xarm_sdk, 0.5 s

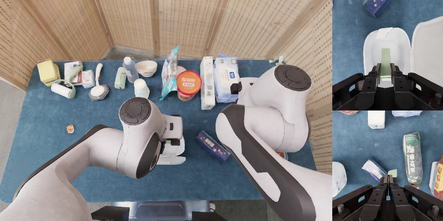R 452 -248 208, 1 0 -100, 5 -100 0, 1. L 385 3 160, 2 -17 -99, -100 -2 -1, 17. Camera 253 -11 839, 34 1 -94, 6 -100 1
right.set_servo_cartesian([451.9, -248.2, 208.3, -179.9, -0.6, 3.0])
right.set_gripper_position(15)
left.set_servo_cartesian([385.4, 3.4, 159.9, -179.2, -9.8, -88.8])
left.set_gripper_position(169)

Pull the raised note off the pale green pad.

right.set_servo_cartesian([451.4, -248.2, 206.7, -180.0, -0.5, 3.0])
right.set_gripper_position(0)
left.set_servo_cartesian([383.2, 3.3, 91.3, -180.0, -10.1, -88.5])
left.set_gripper_position(3)
